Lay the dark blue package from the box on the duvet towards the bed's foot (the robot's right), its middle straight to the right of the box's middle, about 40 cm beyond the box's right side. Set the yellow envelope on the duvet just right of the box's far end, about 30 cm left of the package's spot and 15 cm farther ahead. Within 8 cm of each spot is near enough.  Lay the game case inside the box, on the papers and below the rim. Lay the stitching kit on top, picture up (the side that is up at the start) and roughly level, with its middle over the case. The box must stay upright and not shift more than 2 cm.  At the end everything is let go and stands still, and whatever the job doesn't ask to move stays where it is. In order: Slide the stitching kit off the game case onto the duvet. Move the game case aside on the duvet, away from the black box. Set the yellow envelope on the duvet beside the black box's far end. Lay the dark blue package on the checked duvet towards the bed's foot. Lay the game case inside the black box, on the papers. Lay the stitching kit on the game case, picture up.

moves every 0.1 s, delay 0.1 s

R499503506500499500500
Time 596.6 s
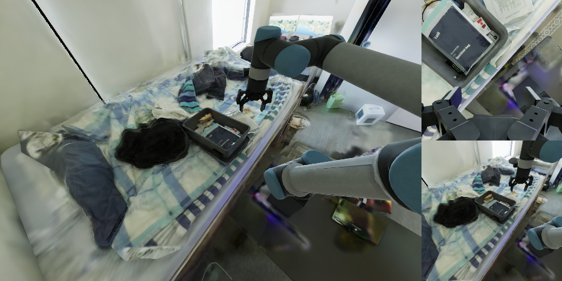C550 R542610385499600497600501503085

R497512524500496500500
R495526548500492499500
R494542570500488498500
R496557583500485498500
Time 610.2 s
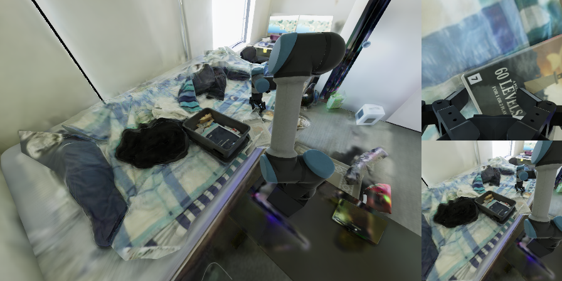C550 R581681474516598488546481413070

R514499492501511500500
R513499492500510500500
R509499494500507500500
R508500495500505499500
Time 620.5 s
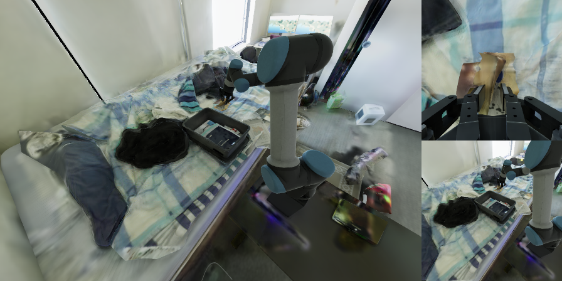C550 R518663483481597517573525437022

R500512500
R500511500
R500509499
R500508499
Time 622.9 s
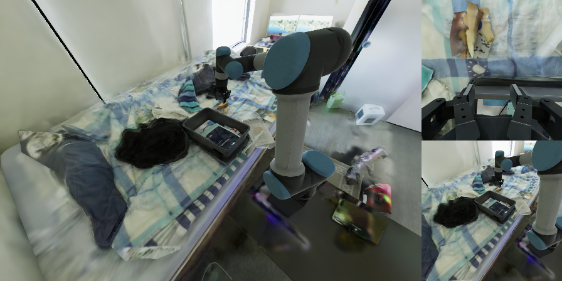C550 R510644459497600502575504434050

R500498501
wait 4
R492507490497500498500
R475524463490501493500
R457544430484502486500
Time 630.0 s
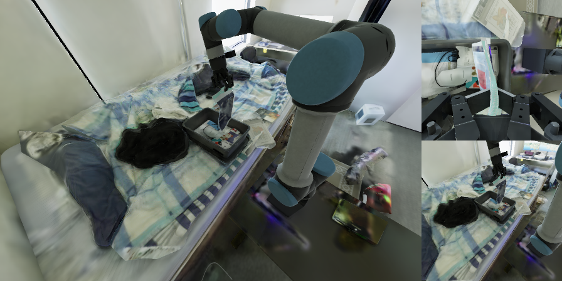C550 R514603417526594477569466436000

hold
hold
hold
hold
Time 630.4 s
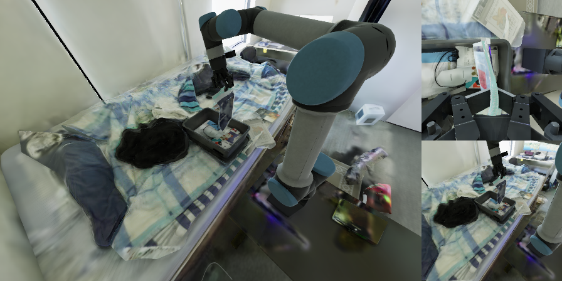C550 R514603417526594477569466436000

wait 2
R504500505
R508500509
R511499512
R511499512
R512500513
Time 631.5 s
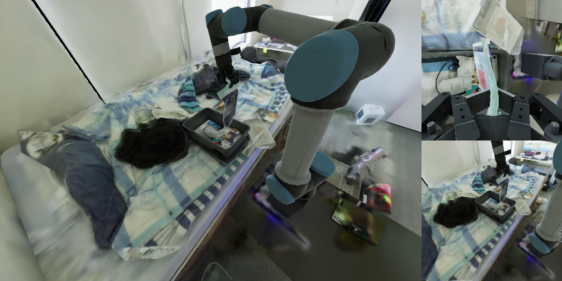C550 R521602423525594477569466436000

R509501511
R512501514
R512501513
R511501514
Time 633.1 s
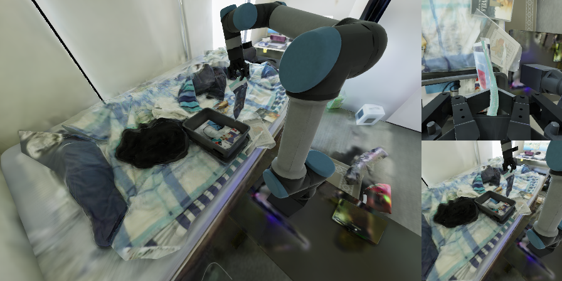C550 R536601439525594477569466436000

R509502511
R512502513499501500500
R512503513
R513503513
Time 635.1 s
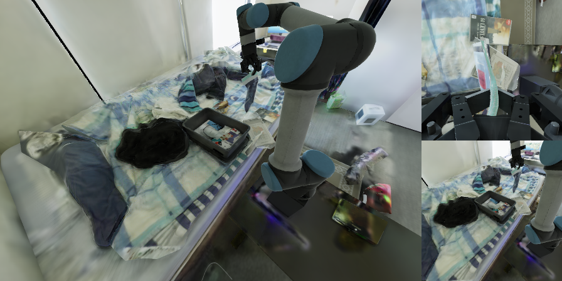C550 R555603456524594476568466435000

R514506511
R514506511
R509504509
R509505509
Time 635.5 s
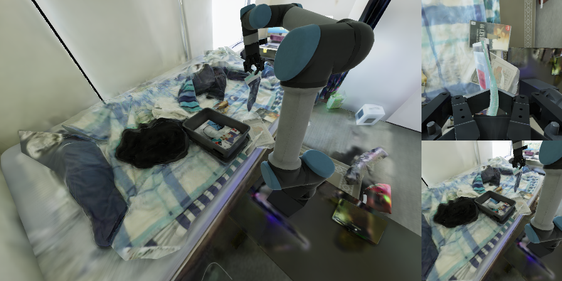C550 R560604460524594476568466435000

R511506509
R514507510
R514508510
R514508511
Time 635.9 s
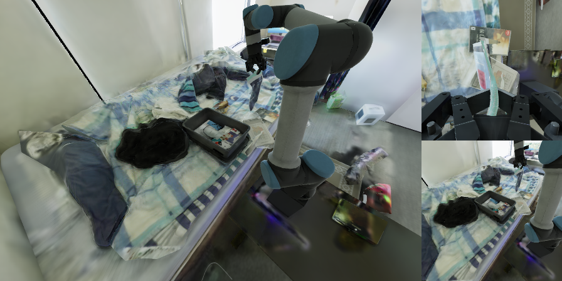C550 R564605462524594476568466435000

R514508511
R514508511
R509506507
R510506508
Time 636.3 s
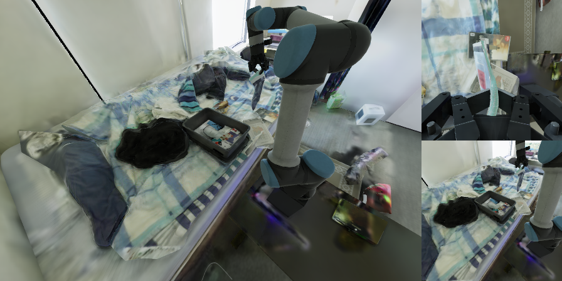C550 R568607466524594476568466435000

R511507508
R514508511500501500500
R514508510
R514508510
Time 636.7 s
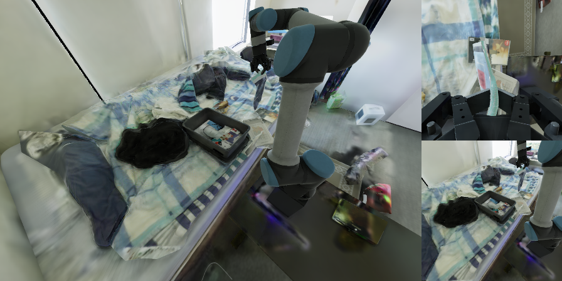C550 R572608468524594476567466434000

R514508510
R514509510
R510507507
R510507507
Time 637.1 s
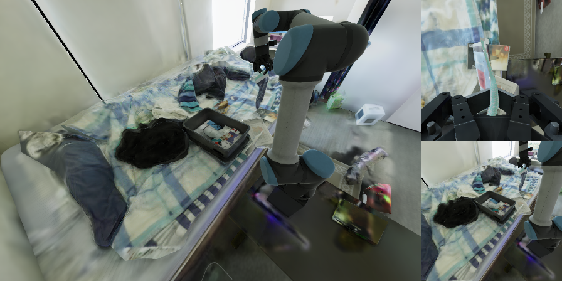C550 R577610471524594476567466434000

R511507508
R514508510
R514508510
R514508510
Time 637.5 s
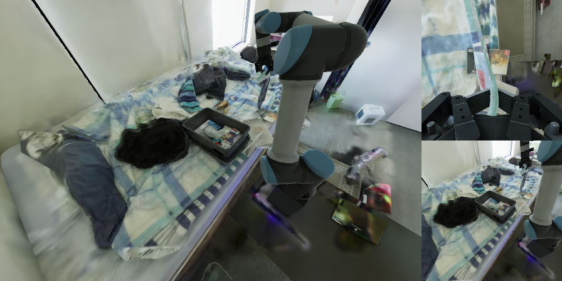C550 R581611474524594476567466434000

R514508511
R514508511
R510506508
R510506507
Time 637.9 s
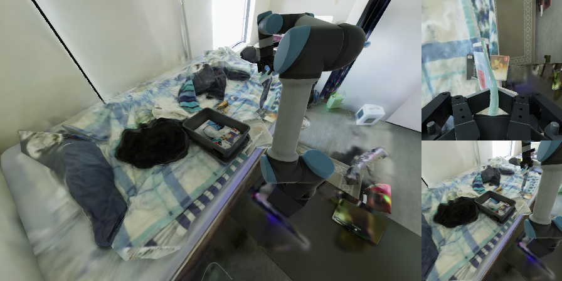C550 R586613477524594476567466434000

R511507508
R514508510
R514508511
R515508511
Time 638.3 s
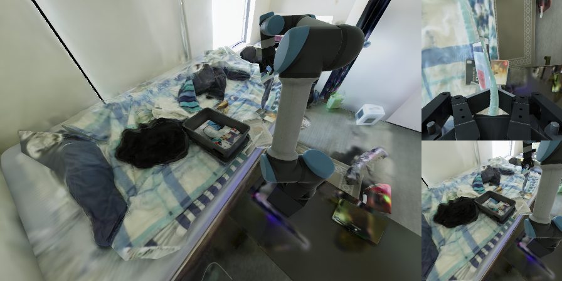C550 R590615480524594476567466434000

R515508510499501499500
R514508510
R510506507
R510507507
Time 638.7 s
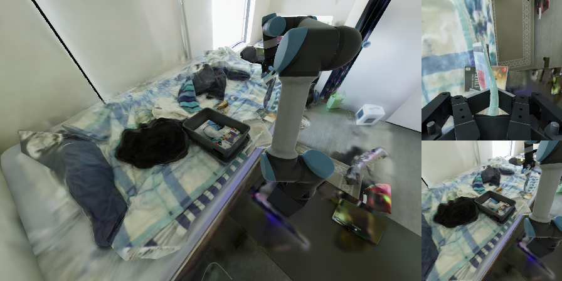C550 R594616483525594476566465434000

R512507508
R514508510
R514508510
R514508510
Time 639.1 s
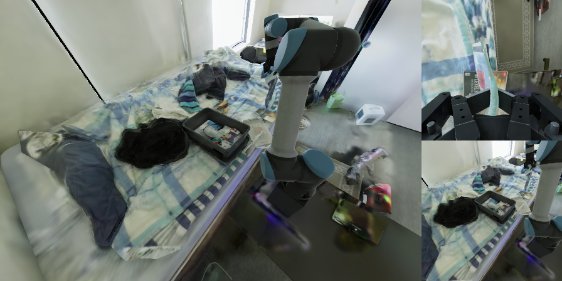C550 R598618485525594476566465434000

R514508510
R513508509
R510507507
R510507507
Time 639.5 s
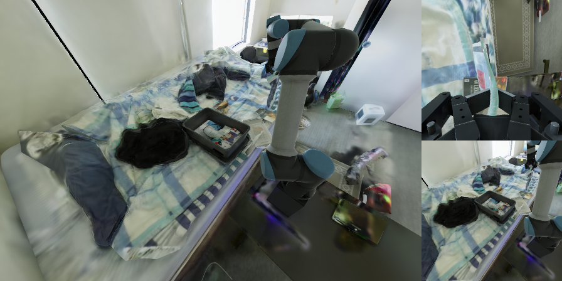C550 R602620488525594476566465434000

R510506507
R510506507
R509506506
R508506506
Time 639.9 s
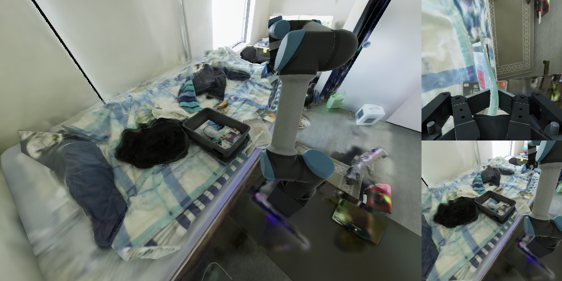C550 R605621490525594476566465434000

R508506506
R507505505
R506505505
R506505504
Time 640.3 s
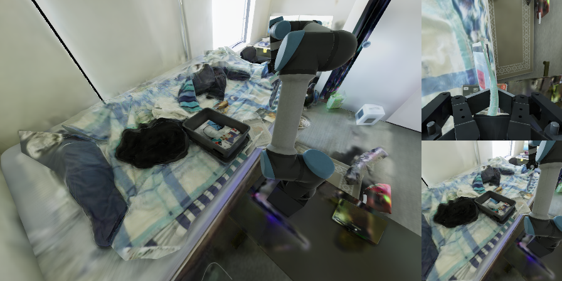C550 R607621492525594476566465434000

R505505504
R505505503
R504505503
R505505503
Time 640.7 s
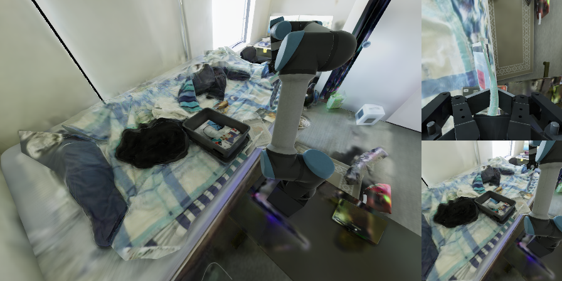C550 R608622493525594476566465434000

R504505503
R504505503500501500500
R504504503
R504504503
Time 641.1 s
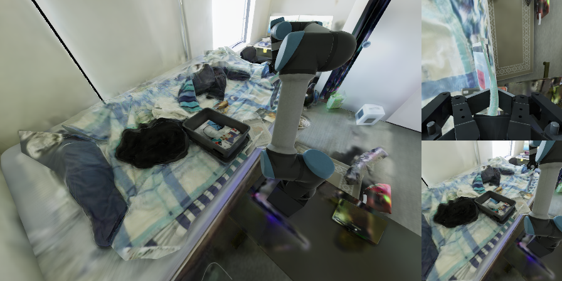C550 R610622493525594476566465433000

R504504503
R503505503
R503504503
R503504502
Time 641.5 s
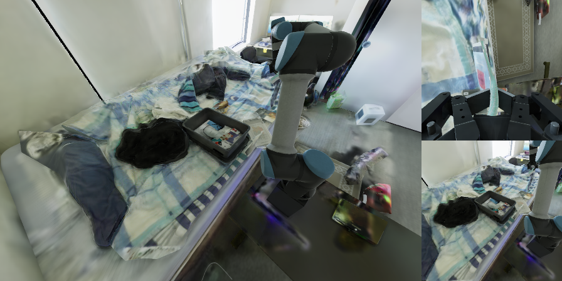C550 R610623494525594476566465433000

R504504502
R504505502
R504505502
R503504502
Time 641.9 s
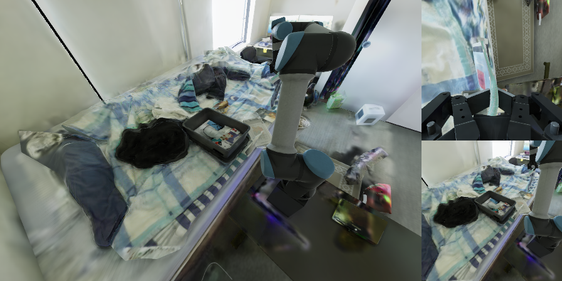C550 R611623494524594476566466433000

R502504502
R501504501
R501504501
R501503501
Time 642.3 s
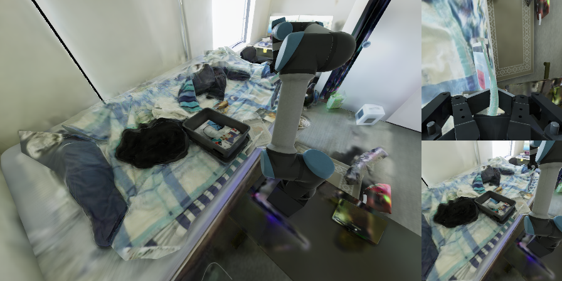C550 R611623495524594476566466433000

R501502501
hold
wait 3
R497504505
R489515520
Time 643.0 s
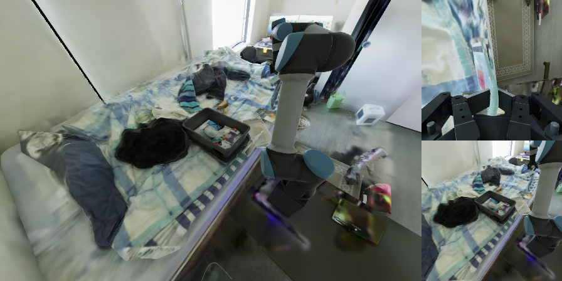C550 R612624495524594475566465433000

R476532540
R462549556
R450563561
R443573559
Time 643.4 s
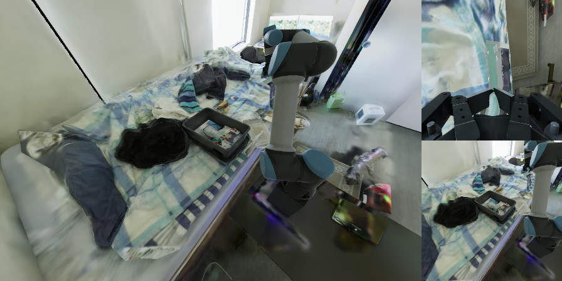C550 R603637510525594476566465433000

R440578550
R443575539
R452563526
R468541514
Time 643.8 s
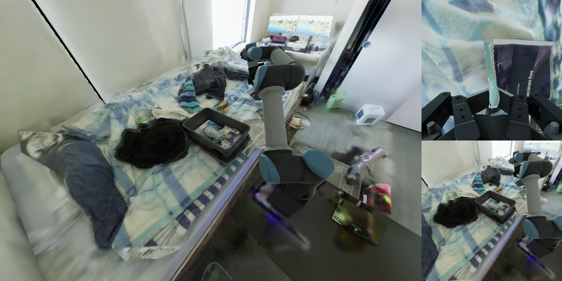C550 R583663528525594476566465433000

R484519505
R494505500
R497501499
R498500499
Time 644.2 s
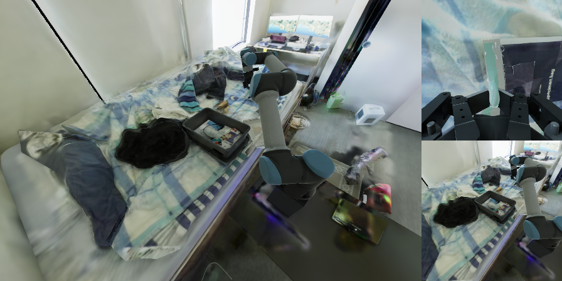C550 R577671530525594475565465433000

R498499500
R498500500
R498500500
hold
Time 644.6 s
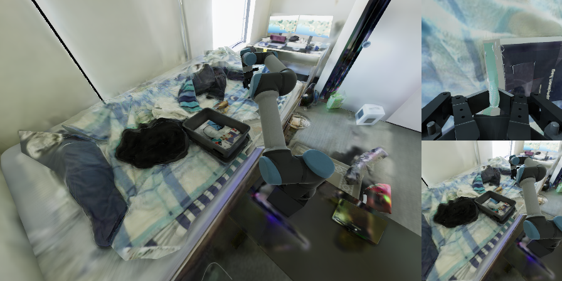C550 R577671530525594475566465433000

hold
hold
hold
R500500500500500501540
R500500500500500501540
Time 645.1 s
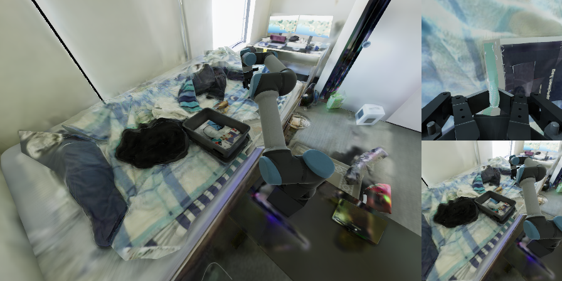C550 R577671530524594475566465433002

R500499500500500500540
R501498500500500500540
R500498500500500500538
R500499500500500500525
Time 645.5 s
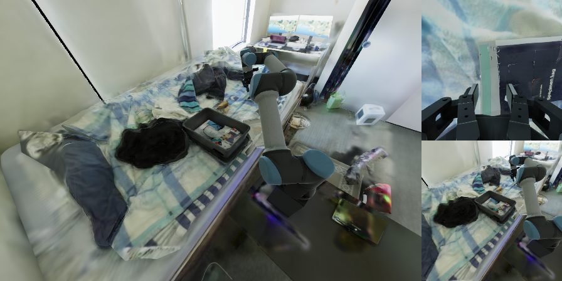C550 R576671530524594475566465433046

R500498500500500500513
hold
R501483498501499501500
R503468497
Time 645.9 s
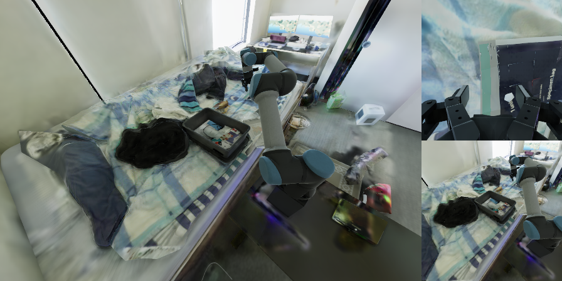C550 R576670530524594475566466433065

R513460482502494507500
R521463468503490512500
R527463457504487516472
R527463458505487516472
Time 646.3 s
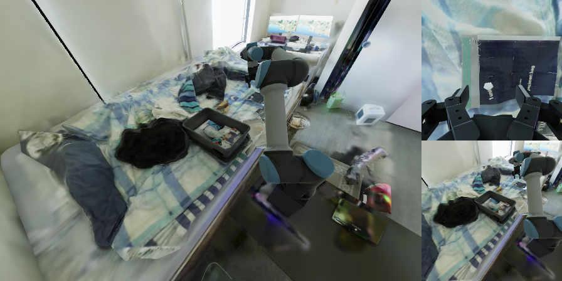C550 R581658522516596479575474439064

R517477474503492510474
R508489489502496504490
hold
hold
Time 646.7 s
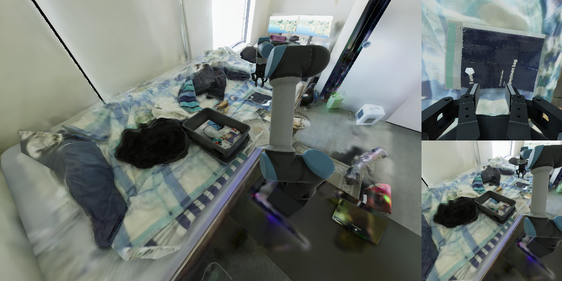C550 R587651514507598484582485445037

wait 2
R501501499
R505502496498498502500
R511504491497496504500
R517506486496493507500
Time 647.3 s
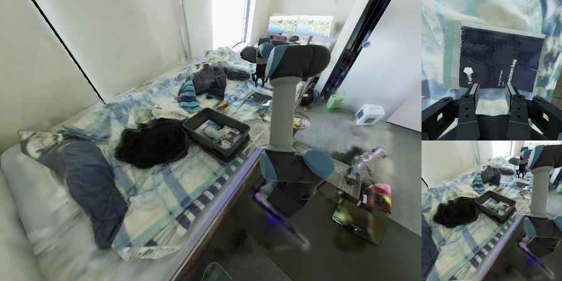C550 R588651513506598483583485447037

R521508481496491508500
R524509477495489511500
R527510472495488513500
R528510469495487515500
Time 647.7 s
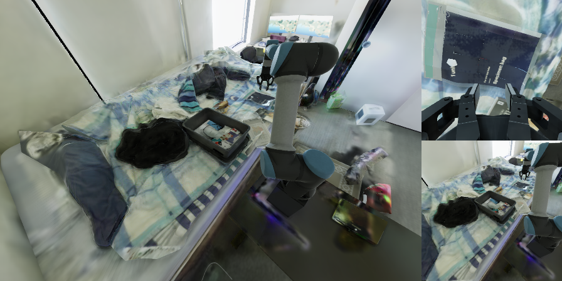C550 R596654506497597477590493458037

R529510466496486517500
R528510463497486518500
R527509461499486520500
R524508459501486520500
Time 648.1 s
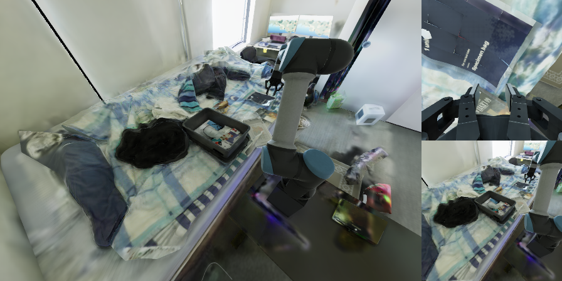C550 R606658493481594471596512474037

R522506459503486521500
R520506459505487521500
R518504461506488521500
R515503463507490521500
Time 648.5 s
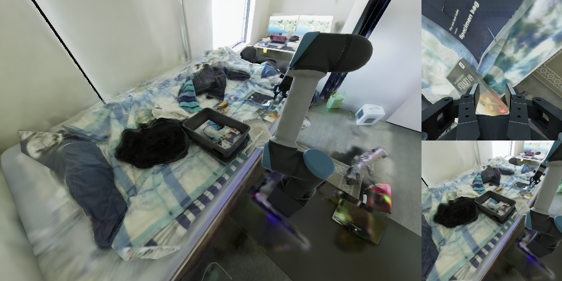C550 R614661478462587470592538492037

R512502465509491519500
R509502468510492518500
R507501471510493516500
R505500476509495514500
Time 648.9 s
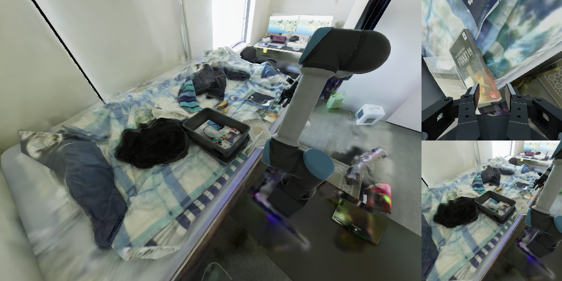C550 R619662466445579474581559508037

R504499479509496512500
R503499483508497509500
R502499488506498507500
R501499492503499504500
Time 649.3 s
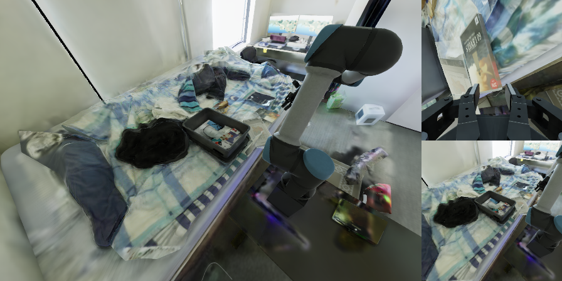C550 R620662459435573479571568518037

R500500497
hold
hold
hold
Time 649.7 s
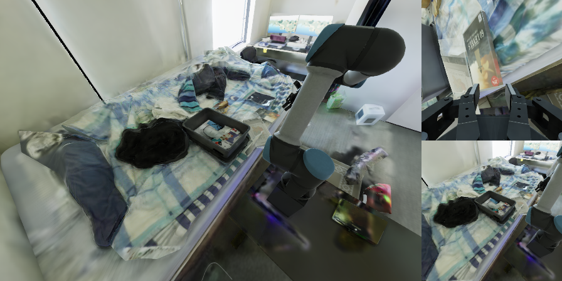C550 R621662457433572480569570520037

hold
R498506499498500506500
R497511499495500512500
R498510499495500511500
R499511500495501510500
R498513500495501512500
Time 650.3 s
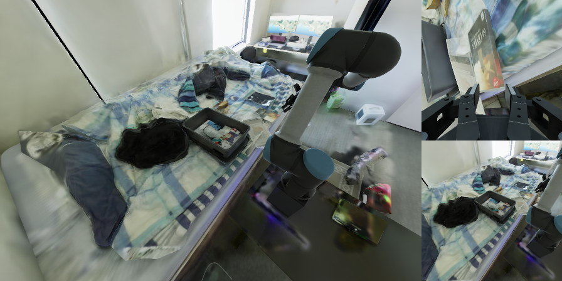C550 R620664457426563477561578516037

R499512500496501511500
R499511500495500511500
R499512500494500512500
R499512501495500511500
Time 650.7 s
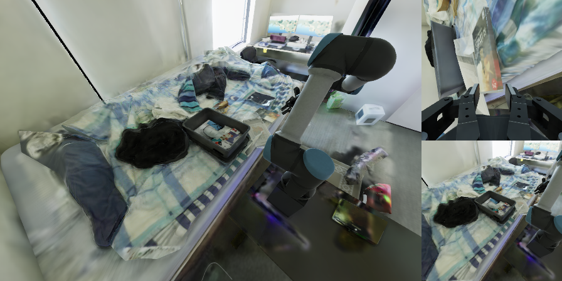C550 R619668457418550474549586511037

R498511500495501511500
R497512499495501513500
R498511500495501511500
R495509499496500511500
